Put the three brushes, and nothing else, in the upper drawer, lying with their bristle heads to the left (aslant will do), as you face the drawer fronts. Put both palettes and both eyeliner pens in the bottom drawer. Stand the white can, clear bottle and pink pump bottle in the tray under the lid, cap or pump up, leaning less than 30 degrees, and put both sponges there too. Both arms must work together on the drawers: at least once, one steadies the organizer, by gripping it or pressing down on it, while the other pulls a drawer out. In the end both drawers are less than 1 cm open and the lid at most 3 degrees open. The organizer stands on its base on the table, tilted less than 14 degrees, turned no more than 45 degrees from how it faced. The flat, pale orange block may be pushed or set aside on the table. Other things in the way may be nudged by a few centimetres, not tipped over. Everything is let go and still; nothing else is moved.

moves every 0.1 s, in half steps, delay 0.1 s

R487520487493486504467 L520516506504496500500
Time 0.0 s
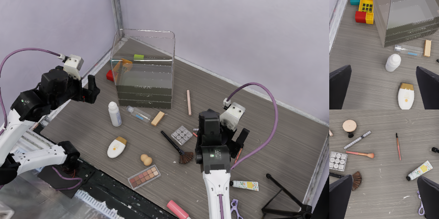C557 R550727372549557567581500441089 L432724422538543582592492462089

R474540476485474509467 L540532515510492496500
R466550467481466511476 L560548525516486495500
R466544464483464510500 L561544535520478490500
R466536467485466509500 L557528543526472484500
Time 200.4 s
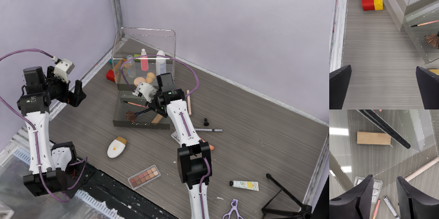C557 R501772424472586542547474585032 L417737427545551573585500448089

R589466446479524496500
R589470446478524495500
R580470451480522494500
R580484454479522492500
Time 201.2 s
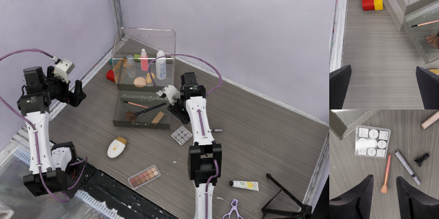C557 R524773413483595526561490578032 L417737427545551573585500448089

R563568469468518482500
R548552475476514484500
R544538476480514486500
R539528479483512487500
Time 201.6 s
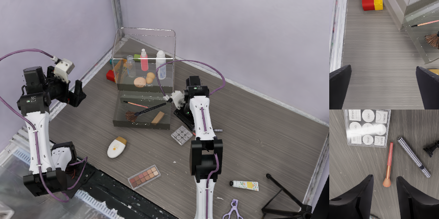C557 R530782411489598515565495576032 L417737427545551573585500448089

R538534477481512488500
R539538479481512488500
R535530481484510489500
R532520483487508489500
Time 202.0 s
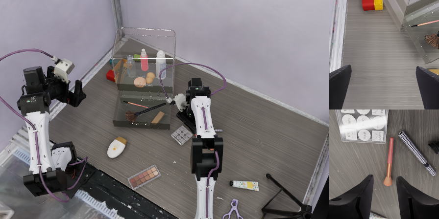C557 R533787409492599509568499574032 L417737427545551573585500448089

R527516483487508489500
R526516484488508491500
R527516486488508491500
R527514486488508491500
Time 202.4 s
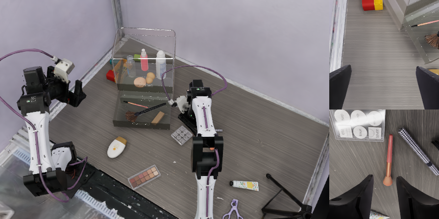C557 R535790408494600506569500573032 L417737427545551573585500448089

R523508488490506492500
R520502490493506493500
R516500488493504493500
R515498491496504493500
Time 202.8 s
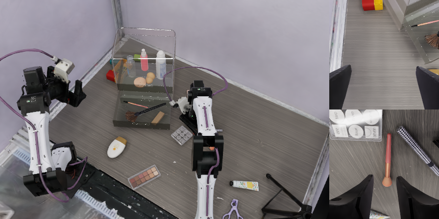C557 R536791408495600504569501572032 L417737427545551573585500448089

R515498491496504493500
R514498489494504494500
R513498490494504494500
R509498492495504496500
R505500497
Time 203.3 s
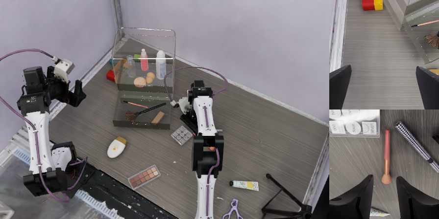C557 R538790408497600503571500571032 L417737427545551573585500448089

hold
hold
hold
hold
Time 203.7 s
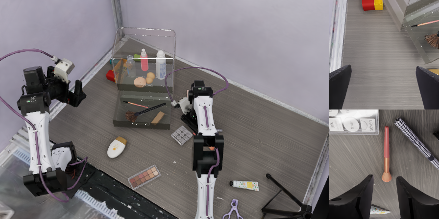C557 R538791407498600501571500570032 L417737427545551573585500448089

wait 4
R505520497
R509536495
R510540489
R511540491
R509528499507500500500
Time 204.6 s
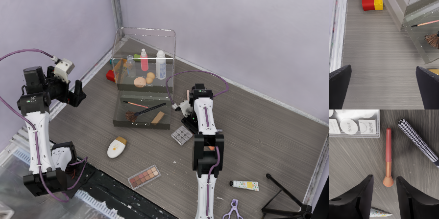C557 R539796405498600499572502569032 L417737427545551573585500448089

R507524500507498500500
R506518499507498500500
R505500504509498499500
R505498504509498499500
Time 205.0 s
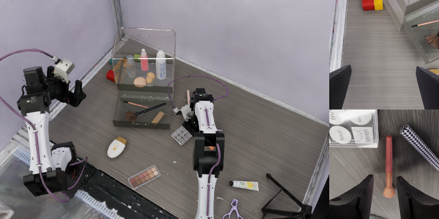C557 R540802404498600498573503569032 L417737427545551573585500448089

R505496501507498500500
R506498499507496500500
R505498497507496500500
R505498497507496500500
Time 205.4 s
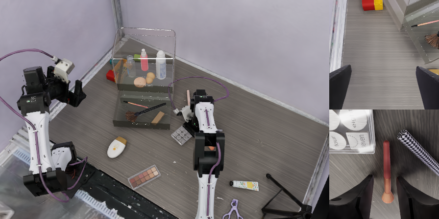C557 R540803405498600499573502569032 L417737427545551573585500448089

R503496498505496501500
R503496498
R503496498
R503496498
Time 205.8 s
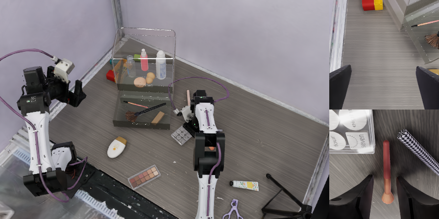C557 R540803405498600500573501569032 L417737427545551573585500448089

R505496497
R505496497
R503496498
R502496499
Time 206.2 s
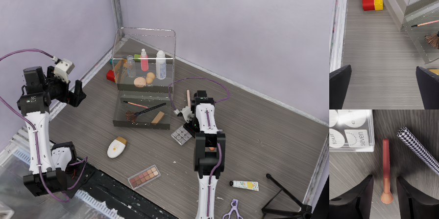C557 R541803404498600502572500569032 L417737427545551573585500448089

R497496499
R497496499
R497496499
R497496499
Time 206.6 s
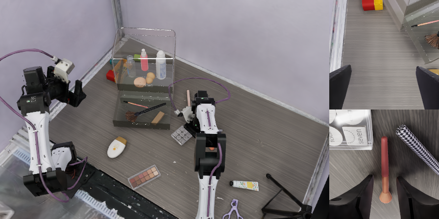C557 R542803404498600502572500570032 L417737427545551573585500448089

R497496499
R497496499500500500468
R497496499500500500468
R497496499500500500480
R496496500500500500493
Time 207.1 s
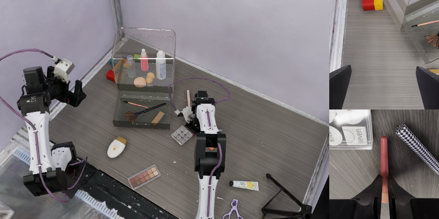C557 R542803404498600502571500570008 L417737427545551573585500448089

R497496499500500500493
R497496499500500500493
R497482499
R497466499
R498446501
R501428506
R502426511506502499493
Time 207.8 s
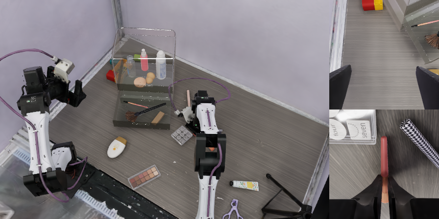C557 R542800404498600500571501570008 L417737427545551573585500448089

R501432506
R500454500
R500472500
R502484503
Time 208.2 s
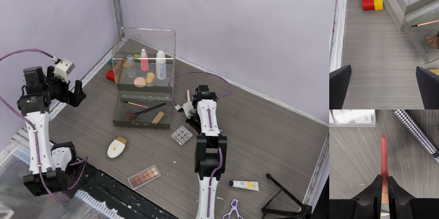C557 R542794404498600501571500570008 L417737427545551573585500448089

R501486506
R502486511
R502486511
R502488511
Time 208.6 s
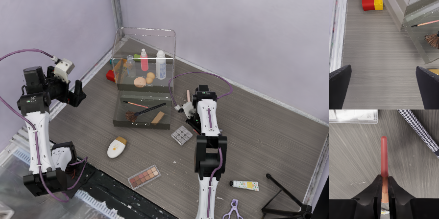C557 R542792404498600501571500570008 L417737427545551573585500448089

R501494506
hold
hold
hold
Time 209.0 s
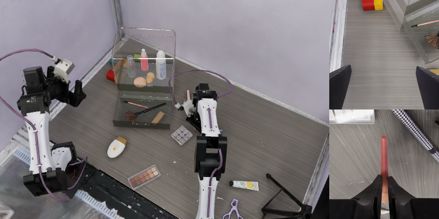C557 R542792404498600503572499570008 L417737427545551573585500448089

hold
R485488502501512506493
R469474503500524512493
R453460503502536518493
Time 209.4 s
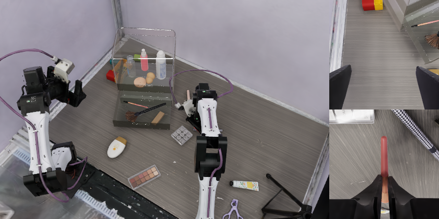C557 R541790405498600504575499566008 L417737427545551573585500448089

R439456500500544523493
R429464492498546527493
R424464490498548527493
R423462493501550528493
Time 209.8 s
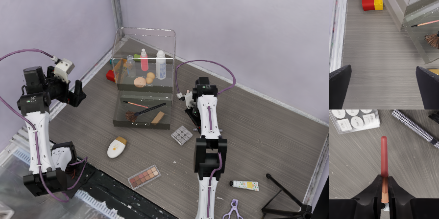C557 R535783406490599507587505549008 L417737427545551573585500448089

R423452498504552526493
R425446504508552525493
R426442510510552524493
R428448516510554524493
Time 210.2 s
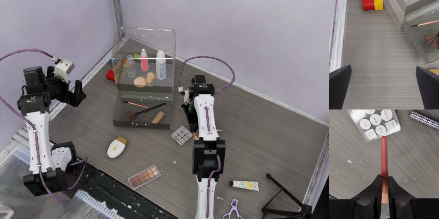C557 R526777405484598511596513526008 L417737427545551573585500448089

R430456524509554523493
R433464529509554523493
R436466534509554523493
R439468538509554523493
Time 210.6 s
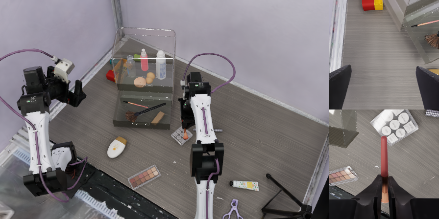C557 R518772407481597517598519501008 L417737427545551573585500448089

R438466540511554522493
R438468545510554520493
R439470546510554520493
R441474550510556520493
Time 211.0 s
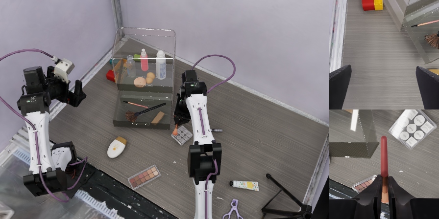C557 R511768411479595524593527476008 L417737427545551573585500448089

R447484551509556518493
R451492554507556519493
R453494557507556519493
R453496561509556518493
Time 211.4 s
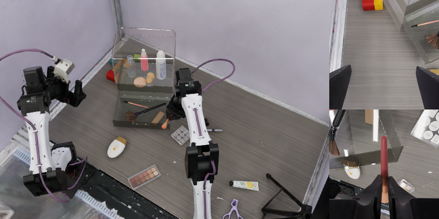C557 R504766415478593530581535453008 L417737427545551573585500448089

R455502565509556518493
R454508566508556516493
R455512568508556516493
R456516569508556516493
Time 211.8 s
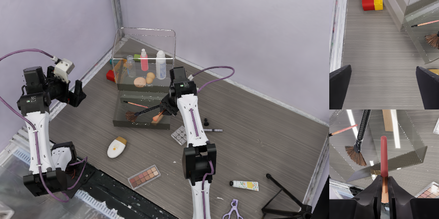C557 R498763421479590538563542435008 L417737427545551573585500448089

R457524571508556516493
R457530571509556515493
R458534573509556515493
R458536573511558514493
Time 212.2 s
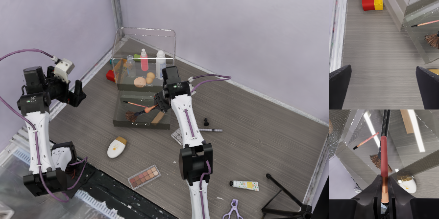C557 R492761427483587547541550424008 L417737427545551573585500448089

R458544573510558513493
R465560566508550509493
R472572562507542507493
R483580553507528503493
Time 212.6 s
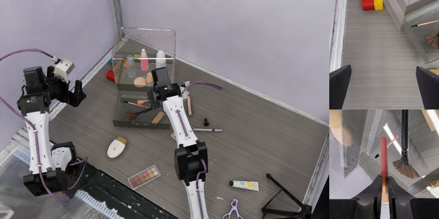C557 R486763433488584554520555419008 L417737427545551573585500448089

R492592545504518500493
R495602538501512497493
R494602532500506496493
R494594529500504496493
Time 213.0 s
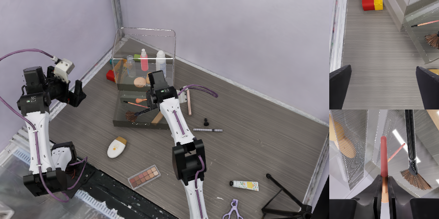C557 R485770437491583556512556418008 L417737427545551573585500448089

R494584525501502495493
R495574522501502495493
R495572519500502493493
R496572516499502494493
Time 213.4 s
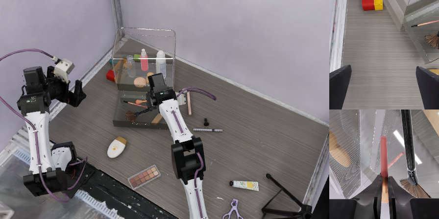C557 R485773439491582557512557419008 L417737427545551573585500448089

R497572514499500494493
R495574510496500493493
R495574510496500493493
R495572510496500493493
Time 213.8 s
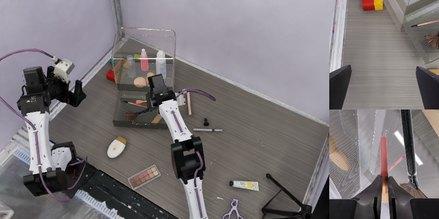C557 R485776439491582557512557419008 L417737427545551573585500448089

R496566509499500494493
R496562509499500494493
R497558507499500494493
R497552507499500494493
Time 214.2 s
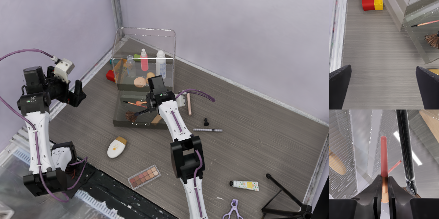C557 R485778440491582557512557419008 L417737427545551573585500448089

R497552507499500494493
R497552507496500493493
R498548504496500493493
R497538502497500495493
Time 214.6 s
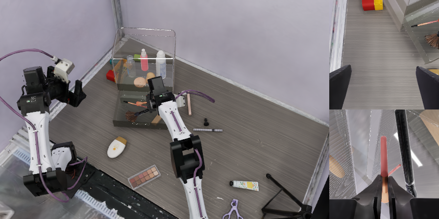C557 R485782441492583556512556418008 L417737427545551573585500448089

R498516501
R499496503
R501492502
R502492499
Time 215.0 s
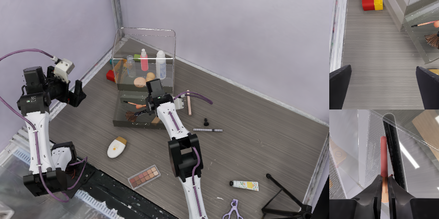C557 R484785441494583556513556418008 L417737427545551573585500448089

R502492499
R502492499
R502492499
R502492499
R502492499
R502494499
R502494499
R502494499500500500514
R502494499500500500512
R502494499500500500511
R502494499
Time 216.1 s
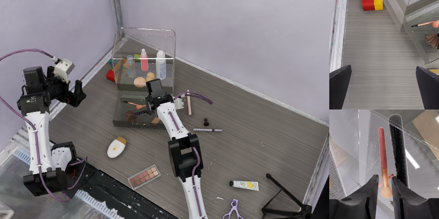C557 R484785441494583556513556418020 L417737427545551573585500448089

R502494499
R500494500
R500494500
R500494500
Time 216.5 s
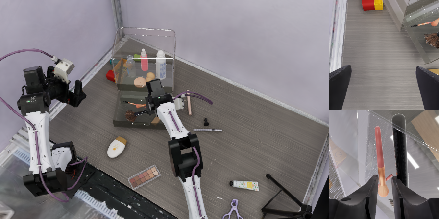C557 R484785440494583555513555418020 L417737427545551573585500448089

R500472500
R500450500
R500428500
R500412500
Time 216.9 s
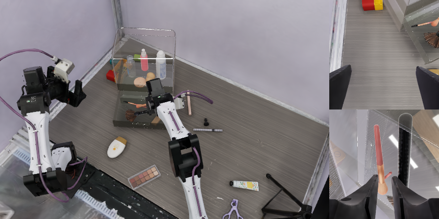C557 R484782440494583555513555418020 L417737427545551573585500448089

R500412481503492501540
R500416462500488500540
R496418428497476495540
R489406406500466493531
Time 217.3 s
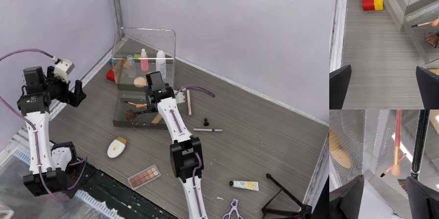C557 R485770438493583555516556418063 L417737427545551573585500448089

R483424400498460482526
R476454400497458472513
R468490414495458461500
R475528421492462453500
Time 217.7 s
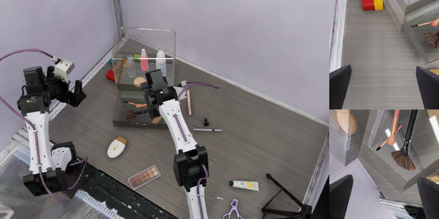C557 R482755425490582557535556425088 L417737427545551573585500448089

R488542430495466447500
R497536438500468446500
R502520450510470447500
R502510457516470450500
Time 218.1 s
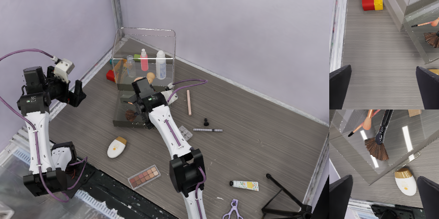C557 R479762414500585553559542432088 L417737427545551573585500448089

R500508462522472451500
R497508472527470453500
R495508480531472455500
R493510485535472458500
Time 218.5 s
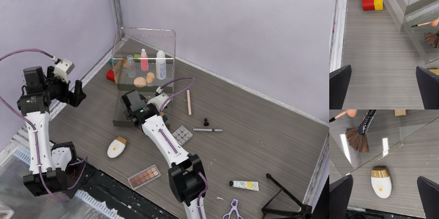C557 R478764405510580560578531446088 L417737427545551573585500448089

R493510493539472460500
R491508496540472462500
R489508505544472464500
R487508510547472466500
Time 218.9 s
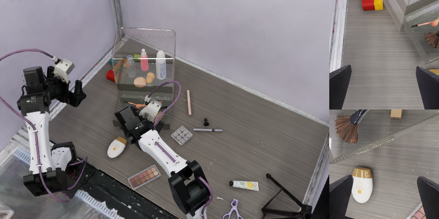C557 R477769400513569571591521463089 L417737427545551573585500448089

R487514517548474468500
R485518525551476469500
R482520539553478472500
R483522545553480475500
